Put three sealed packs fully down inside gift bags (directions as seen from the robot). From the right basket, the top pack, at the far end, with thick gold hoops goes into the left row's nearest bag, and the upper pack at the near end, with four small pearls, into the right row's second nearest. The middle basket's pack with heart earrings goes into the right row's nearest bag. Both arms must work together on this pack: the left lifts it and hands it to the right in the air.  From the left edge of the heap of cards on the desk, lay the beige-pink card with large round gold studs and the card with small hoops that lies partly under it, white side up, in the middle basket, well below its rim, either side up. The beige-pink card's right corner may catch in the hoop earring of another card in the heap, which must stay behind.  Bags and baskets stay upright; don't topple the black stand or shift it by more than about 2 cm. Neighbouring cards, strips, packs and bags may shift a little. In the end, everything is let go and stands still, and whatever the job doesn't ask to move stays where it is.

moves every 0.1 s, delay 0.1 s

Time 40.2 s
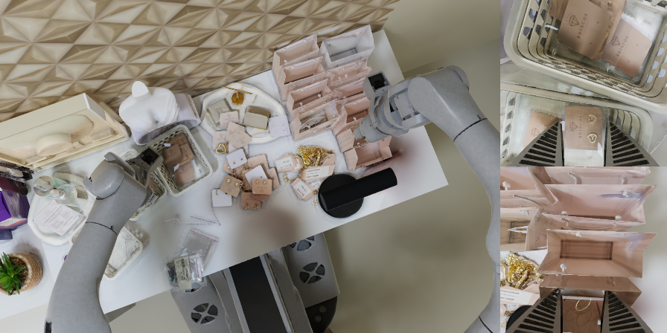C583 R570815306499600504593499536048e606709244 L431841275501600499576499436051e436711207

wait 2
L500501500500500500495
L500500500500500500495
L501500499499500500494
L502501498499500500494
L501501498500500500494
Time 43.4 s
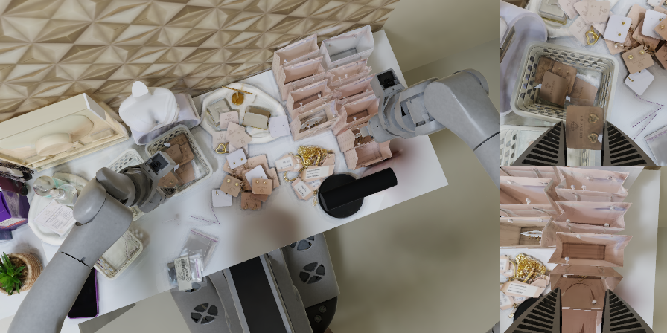C583 R570799305498599511592498538052e611700238 L450817277519597515566499425044e421696193

R457475488510480508505 L551481505515510484500e466518472
R444486486507475507500 L549487501513510484500
R444499480503473505500 L550487503514511485500
R446504478502473505500 L550485505515511485500
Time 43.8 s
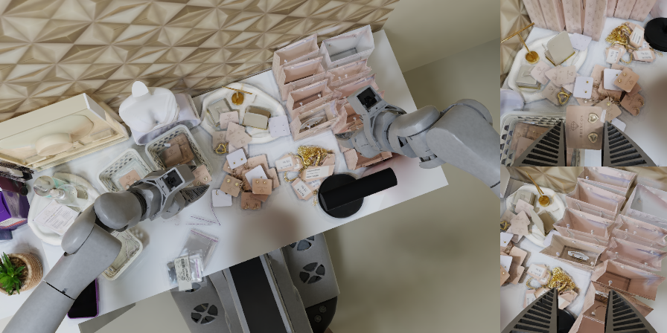C583 R549789302480595523574499567058e619700232 L474809280546583531552503414044e408703182

R450506478502473505500 L551484504514511485500
R453506479503473505500 L550485504514511485500e489533495
R458505480503473506500 L543488503512509487500e492532498
R462504481503473507500 L534498497507508489500
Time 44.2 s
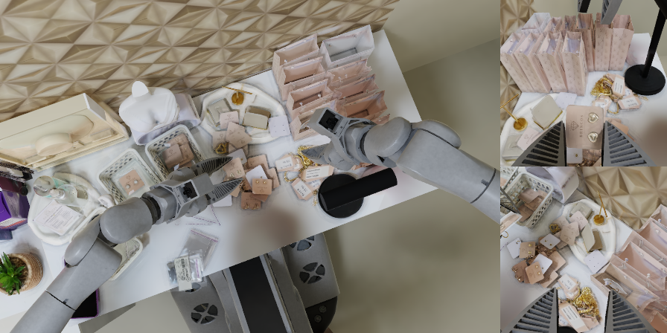C583 R531789296466592518543498590058e619704234 L493801283566564538540512409044e404712179

R468504482504473508500 L519499498504505495500
R471503482504473509500 L505500500
R477506481503474509500
R480506483504474509500
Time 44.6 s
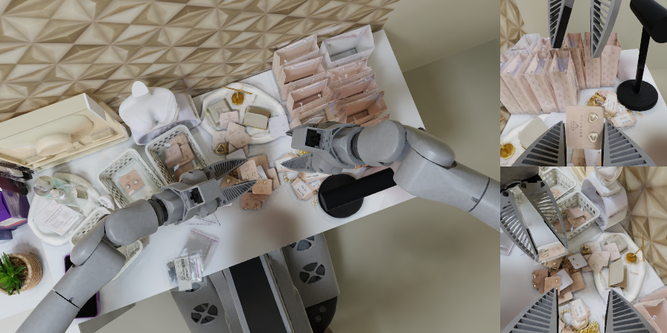C583 R519788291449586509507493600058e621710232 L497801282571560537537514408044e403716179

R482507483504473509500e506524498
R483507484504473509500e501523503
R486509485502476508500
R488508486502479507500
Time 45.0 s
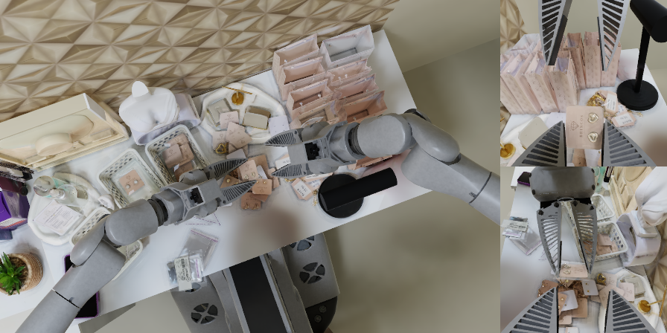C583 R511789287439579497475485596058e623716232 L497801282571560537537514408044e403716179

R493506491501488503500
R500507494500495500500
R502505497
R503504497
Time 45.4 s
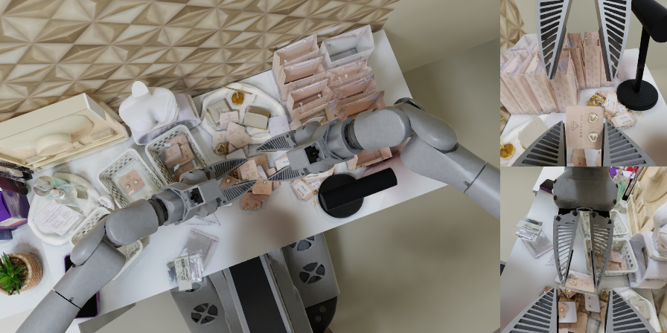C583 R508790285436576490463481591058e622718234 L497801282571560537537514408044e404716179

R503504497
R503503497
R502503498
R502502499
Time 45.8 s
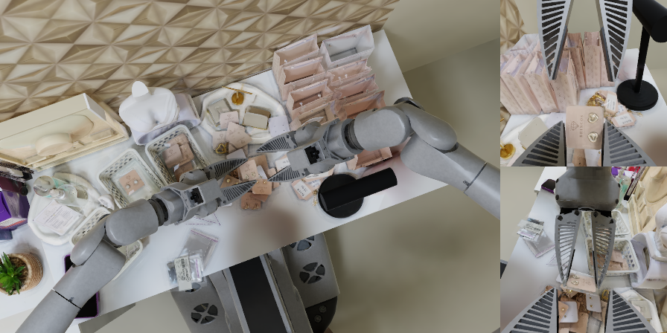C583 R508790285436576489462481591058e622718234 L497801282571560537537514408044e404716179

R502502499
R501502499
hold
hold
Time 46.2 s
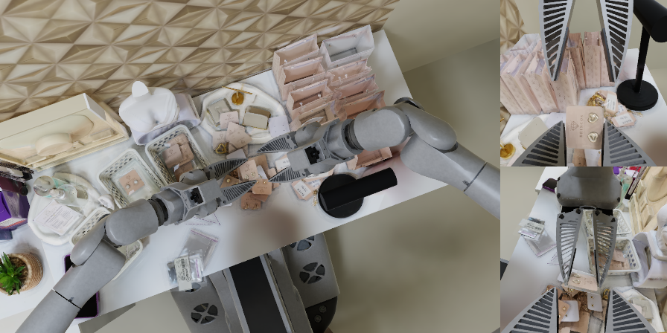C583 R509791285436576489462482591058e621719234 L497801282571560537537514408044e404716179

hold
R497505499494504504500
R494509499488508507500
R492515498486509508500
R490517497488508507500
R488516496492505504500
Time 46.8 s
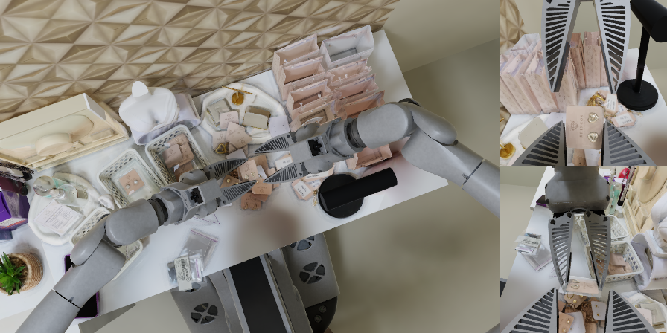C583 R506794284429569485471491595058e621722234 L497801282571560537537514408044e404716179

R487515496497502501500
R491508497499500501495
R495502497499500501495
R497499498499500501494
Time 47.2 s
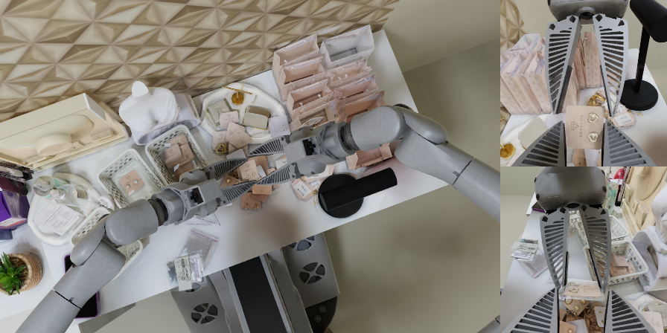C583 R503799283427567484474495596053e620724236 L497801282571560537537514408044e404716179

R498498499499500501494
R498498499499500501494
R498498499499501500494
R498498499500500500494
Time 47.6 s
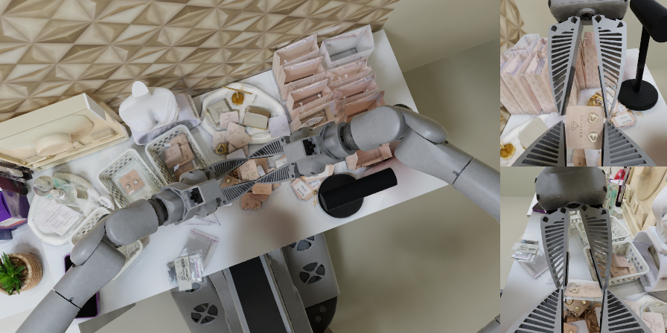C583 R503799283427567484474495597044e620724236 L497801282571560537537514408044e404716179

R498498500500500500494
R499498500500500500494
R499498500500500500495
R499498500500500501495
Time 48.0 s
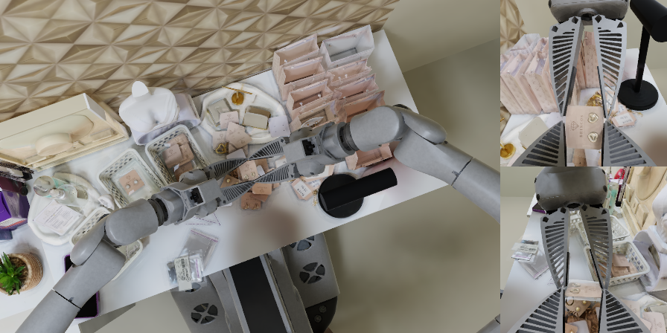C583 R503799283427567484474495597042e620724236 L497801282571560537537514408044e404716179

R499498500500500501507
hold
hold
hold
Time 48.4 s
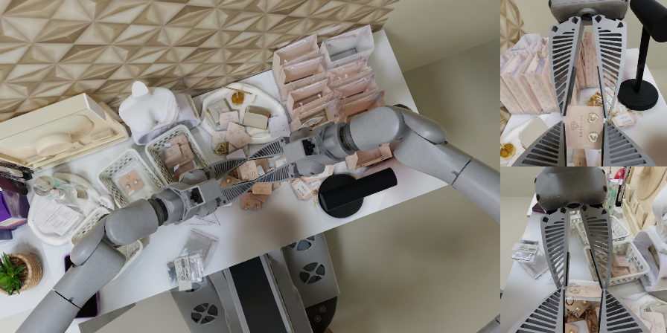C583 R503799283427567484475495597042e620724236 L497801282571560537537514408044e404716179

L501500499500500499523
L500500499500500499523
R501502500 L500501499499500500514
R502503500
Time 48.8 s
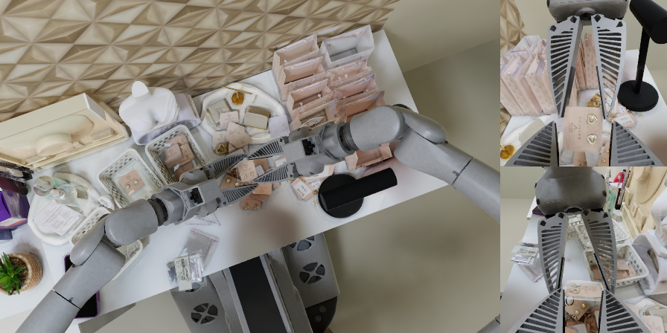C583 R502798283426566484474495597042e620724236 L498801282571559537536514408064e403716179

R502503500
R502503500
R502503500
R501502500 L490492495
L480484490
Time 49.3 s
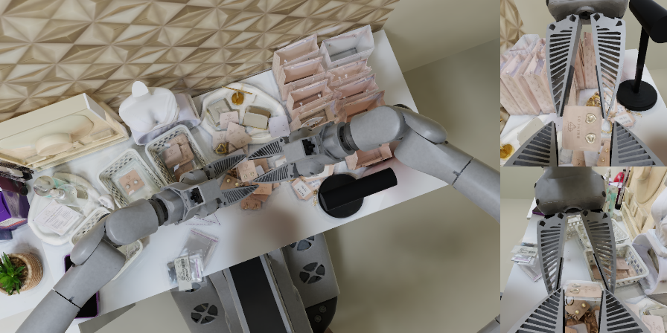C583 R502798283426566484474495597042e621724235 L496800282571560537536513408065e404715179

R511498505499508494500 L479494490495498509500
R520495510498516489500 L482508491490498517500
R525486513498521486500 L491517494488499521500
R527484513498522485500 L495522497487499522500
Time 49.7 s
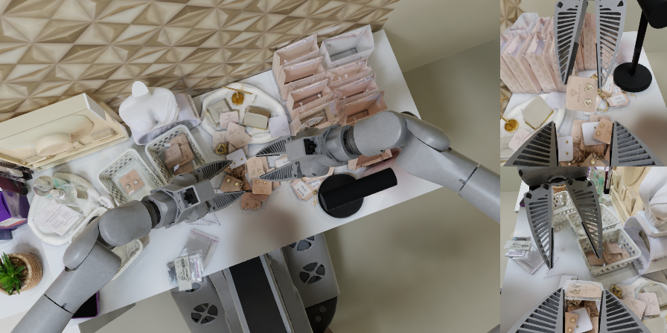C583 R509798286434575495493500600042e622720233 L489802278558576530537509407065e407707181

R529485513498523485500 L497525498486498523500
R529485513498523485500 L498525498486498523500e551486546
R530485511497522486500 L498525497486499523500e559492546
R533488510496523486500 L498528497486499523500
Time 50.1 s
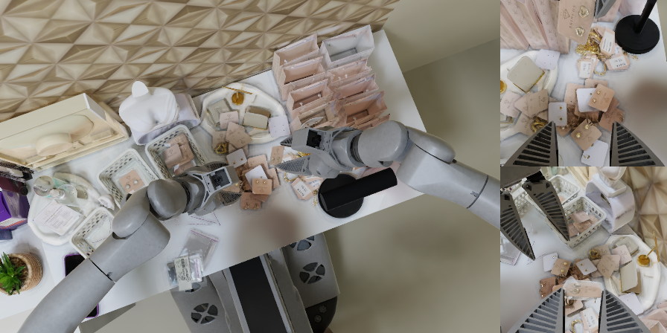C583 R521793290452587510526503596042e622712233 L487812277530594514539502408065e427700197

R539491510496524487500 L498528497486499523500
R541492508496524488500e490487506 L499524500487499523500
R544494506495524490500e495490502 L501523501490500518500
R547497504493525491500 L505522502493500513500
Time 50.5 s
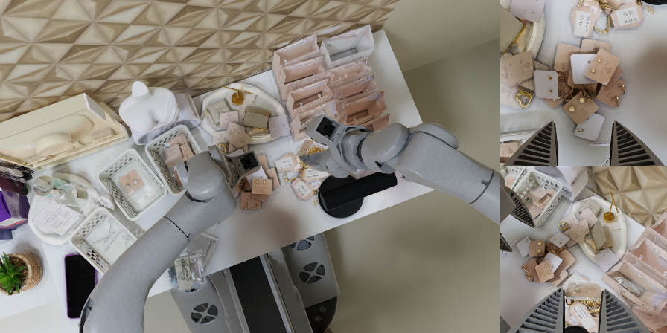C583 R535791292470594517555503584042e619706234 L485821276504600497541496409065e452701210

R551499503493526492500 L504515500496500507500
R551497505494526493500 L506506500
R551496505495525494500 L501502501
R549494506495525494500 L499501501
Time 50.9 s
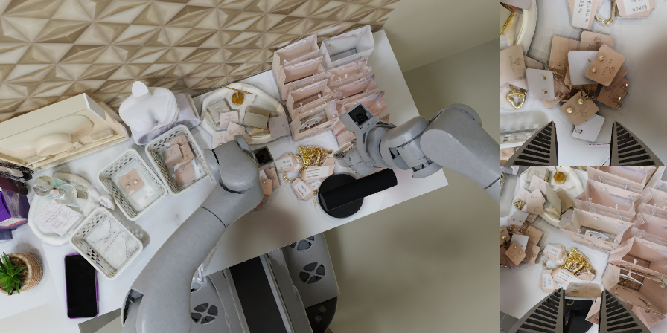C583 R556793291487598513582503558042e619702232 L487826276496600492542494410065e468706213

R541494506496522495500
R535494508497519495500
R518494506499511497500
R505495505501503499500
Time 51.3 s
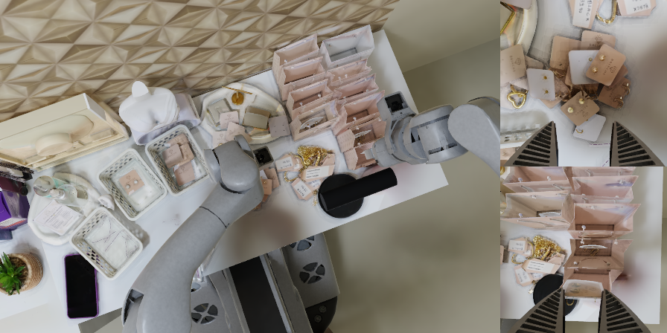C583 R572793292498600508595499531042e619696230 L486826276495600492542495409065e468706213

R499497502
R499498501
R499498501
R499498501
hold
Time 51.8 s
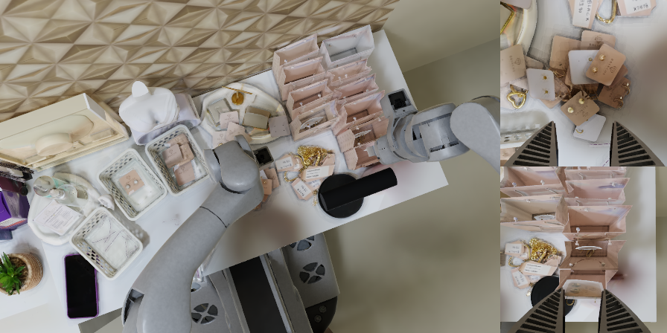C583 R572792293498600509595499531042e619695230 L486826276495600492542495409065e468707213

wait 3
R499510500499500500500 L500514502
R499519501 L499527503
R500524502498501499500 L500531501
R499525501 L500528501
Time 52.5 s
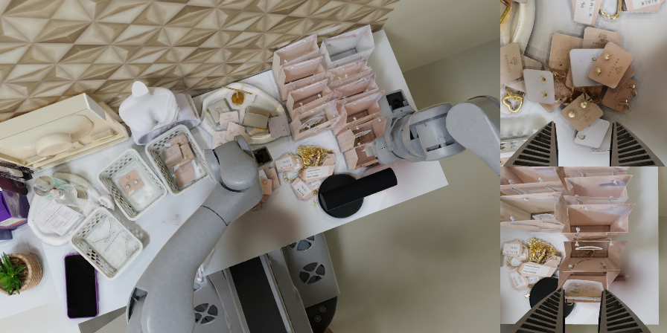C583 R571797293498600507595500531042e619697231 L486834277495600492542495409065e469712214

R500525502498500499500 L500524501
R500525502 L501522500
R501524501498500499500 L501513500
R500522501 L500505500
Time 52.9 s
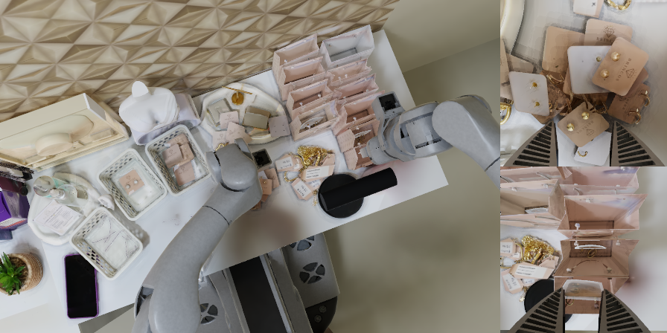C583 R571805293499600505595500531042e617701234 L486841277495600492542494409065e470717214

R501521502 L499500502e495500500
R501520502499500499500 L499500502
R500512500 L500501498
R501505501
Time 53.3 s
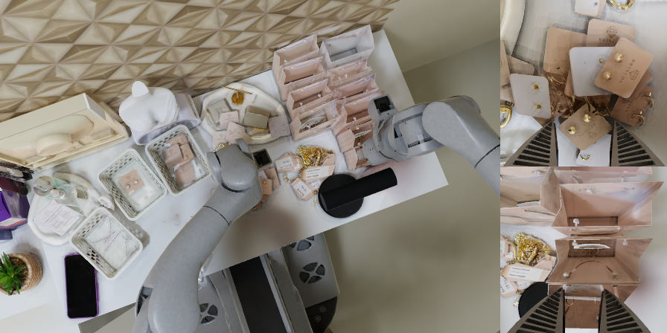C583 R571813293500600503595499531042e616704236 L486842278495600492541495409065e470718214

R500500503
R500500503
R500500502
R500500502
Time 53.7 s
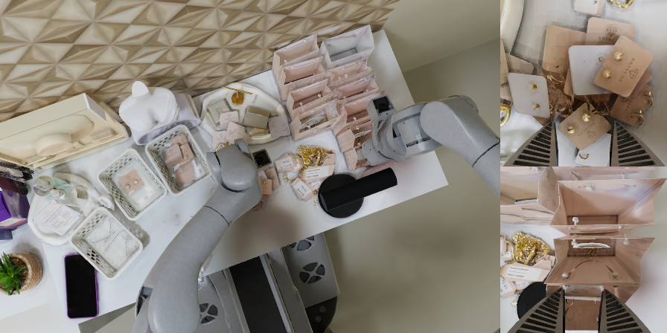C583 R571814293500600503595499531042e616704236 L486842278495600492542495409065e470718215

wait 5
R500500500500500500514 L500500500501500500495
L500500500501500500495
R500500500500500500496 L499500500500500500495
R500500500500500500495 L500499501500500500495
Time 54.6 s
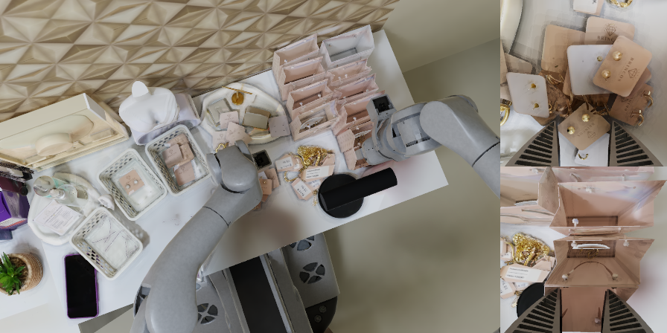C583 R571814293500600503595499531049e616704236 L486842277495600492542495409060e469718215

L501499501500500500495
L501500500500500500495
L501500500500500500508
hold
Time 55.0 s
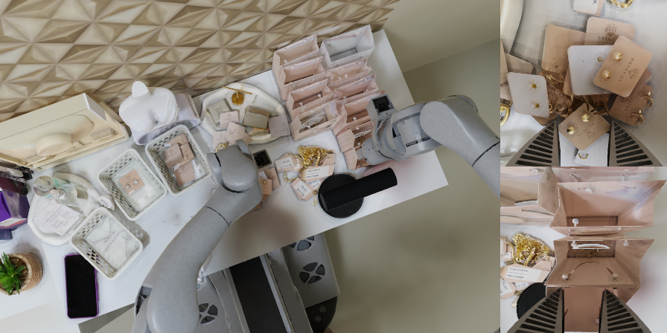C583 R571814293500600503595499531044e616704236 L486842277495600492542495409060e469718215

L498500501
L495500502
L494500502
L492500502
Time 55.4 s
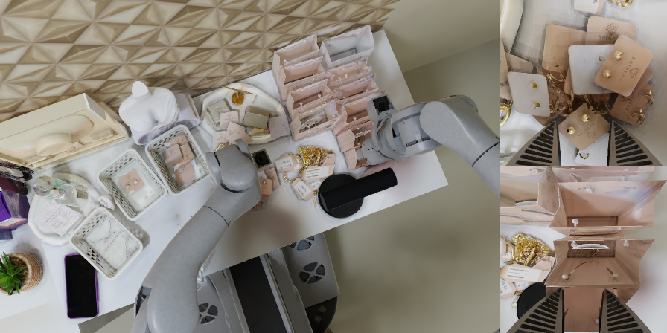C583 R571814293500600503595499531044e616704236 L485842277495600492542495409060e469718215

L492500503
L492500503
L494500503
L496500502
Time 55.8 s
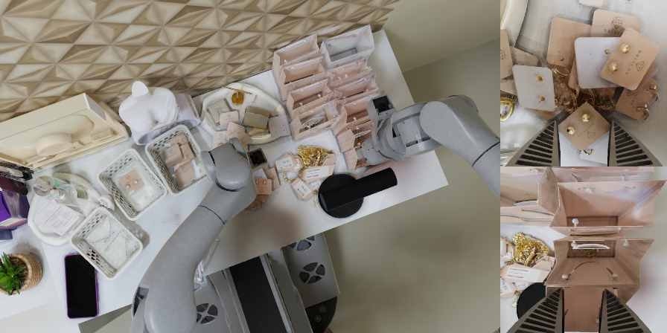C583 R571814293500600503595499531044e616704236 L483842278495600492542495409060e468718215

L497500501
L497500501
L497500501
hold
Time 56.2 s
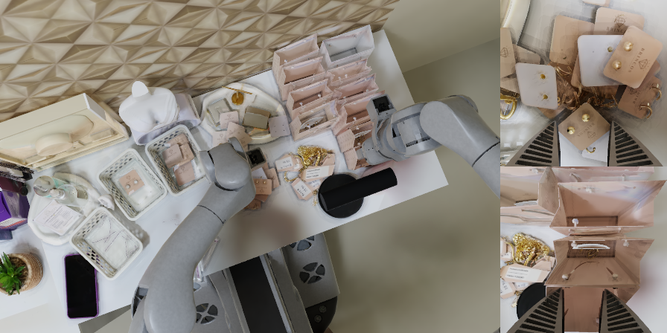C583 R571814293500600503595499531044e616704236 L483842278495600492542495409060e468718215

hold
hold
R500486500 L500486500
R500473500 L500473500
R500459498505500502500 L500460500
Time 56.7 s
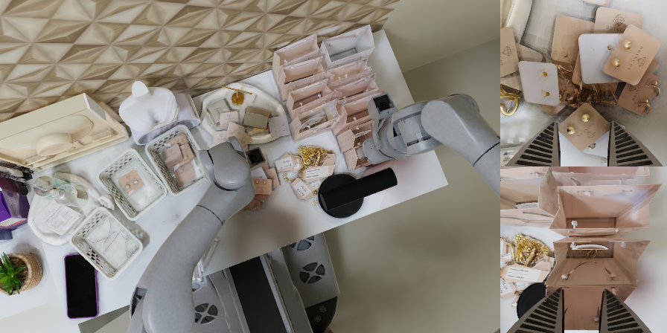C583 R571809294500600504595499531044e618703234 L482837279494600492541495409060e467715214

R502453497510500504500 L500454499
R495452498515499507500 L483460500501498499500
R492454501518499508500 L467468500502496499500
R490461505518497508500 L453483499502493499500
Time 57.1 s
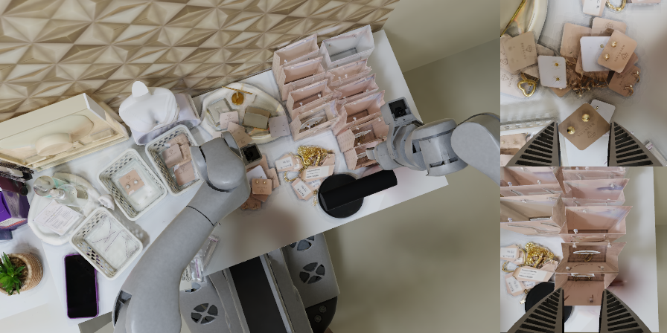C583 R573795293496598518595498531044e626701224 L478824278495600493542495410060e462706212

R487466508518496508500 L448493499502492499500
R490480504511497506500 L444499498502492498500
R490489501504499504500 L445500498502492498500
R498498499e501486496 L445500498502492498500
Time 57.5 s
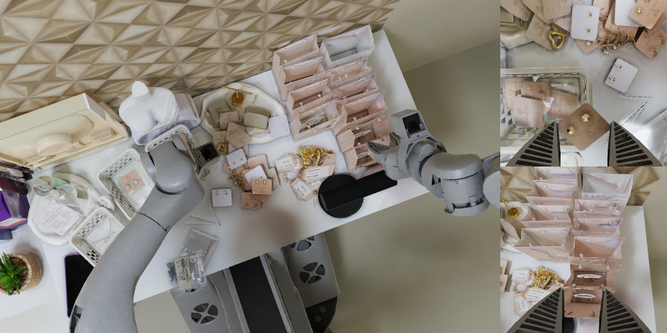C583 R570784295488592536594499534044e635710213 L457821278497600495551497414060e446701209

R500502497e500483496 L445500498502492498500
R501498501 L445499499503493499500
L445499500503493499500
R499501498 L460506500502495499500
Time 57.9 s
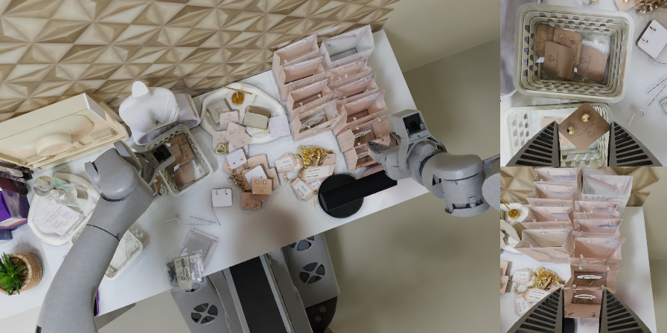C583 R570784295488592536594499534044e636707213 L433822276500600498561499420060e434702204

R500501498 L474513500501496499500
L489511499
L495505500
L499501501
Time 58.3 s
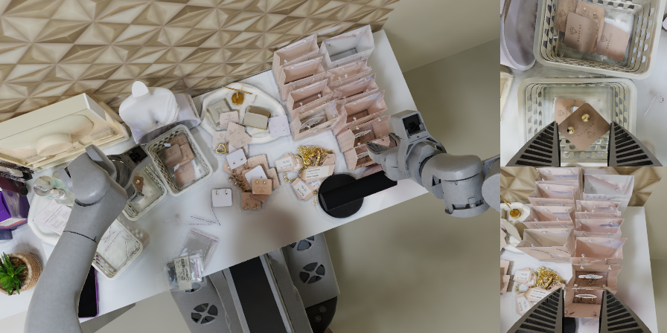C583 R570784295487593536594500534044e636707212 L426824276501600499563498423060e430703202

hold
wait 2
L500514501500501501500
L500526501
L502531500
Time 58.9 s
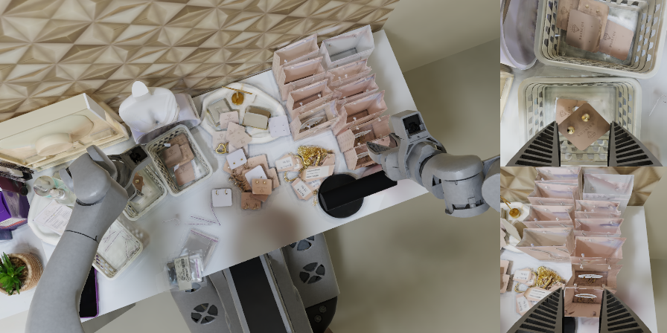C583 R570785295488593536594499534044e636707212 L426829277500600499563499422060e430706203

L502530500500501500500
L502526500
L501523500
L501513500500501500514
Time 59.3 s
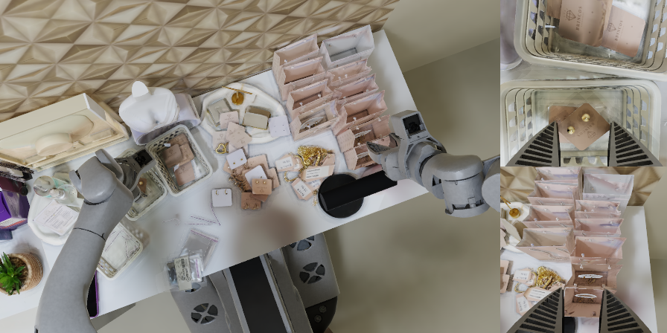C583 R570785295488593536594499534044e636707212 L426840277500600499562499422060e431712205

L502505500500501500507
hold
hold
hold
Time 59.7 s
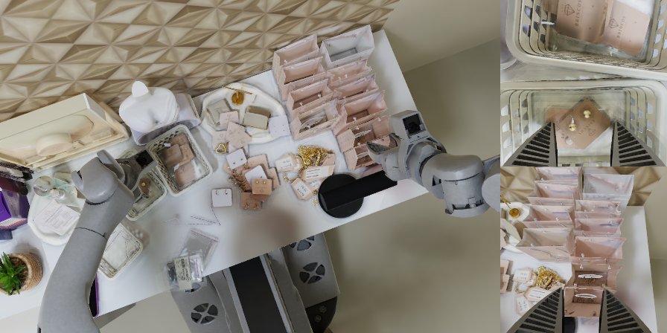C583 R570785295488593536594499534044e636707212 L426841277500600499562499421067e431713205

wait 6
L500486500
L500472500
L500458500500498500500
L500453499
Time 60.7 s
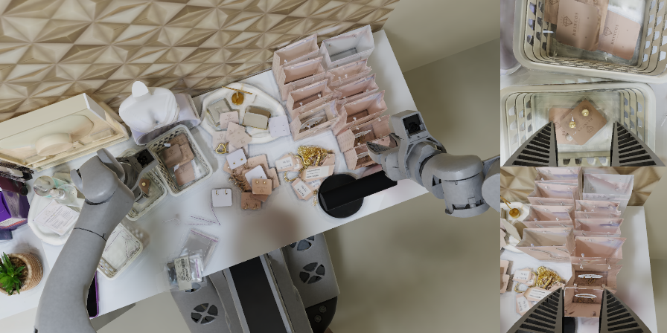C583 R570785295488593536594499534044e636707212 L427835277500600499561499421067e430709204

L519462498502489499495
L537474497503481498495
L539488492502479499494
L536499490502480499495
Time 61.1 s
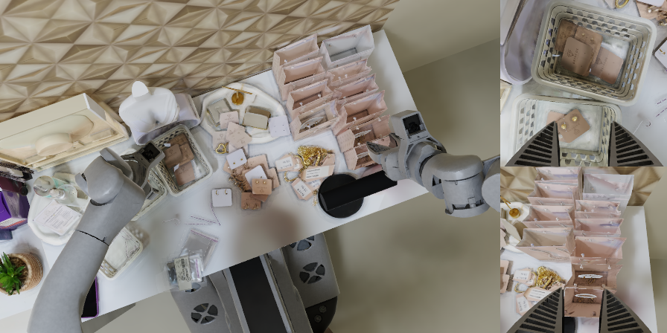C583 R570785295488593536594499534044e636707212 L440820278502600505576502435059e429703202

L527506487500484499500
L519509486498487499500
L519502495500488500500
L519498499502488500500
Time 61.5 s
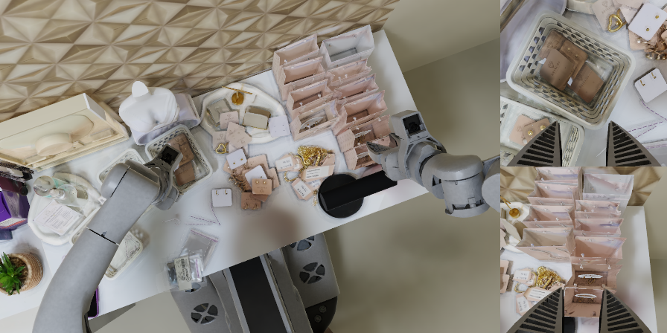C583 R570785295488593536594499534044e636707212 L451822274503600506588500452056e429705202

L520498499502488500500
L523500499502487499500e509488501
L530500499503484499500e512482501
L538492505505482499500
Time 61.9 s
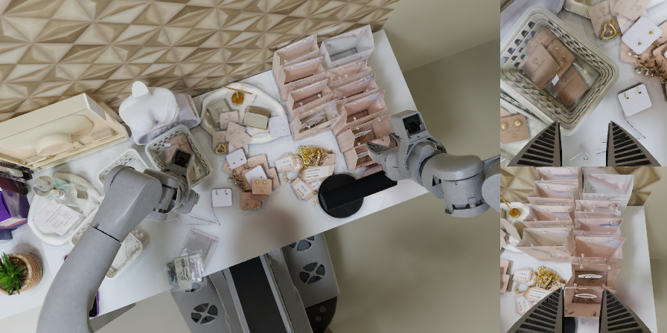C583 R570785295488593536594499534044e636707212 L462823272503600508595500470056e432703203

L544495503505479499500
L548500500505477499500
L533511500504484499500
L516521500502493499500
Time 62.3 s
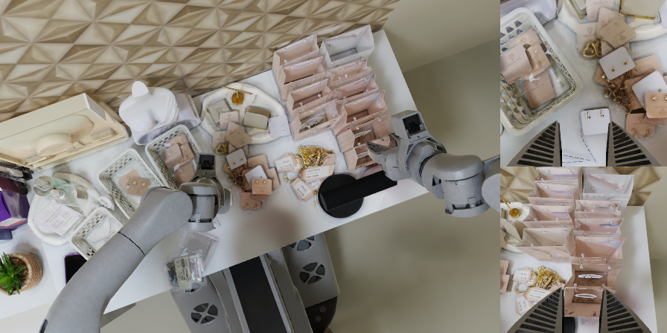C583 R570785295488593536594499534044e636707212 L478824273501599515600500497056e435699204

L505516498e507502504
L502506498e507497502
L503497501
L503498500
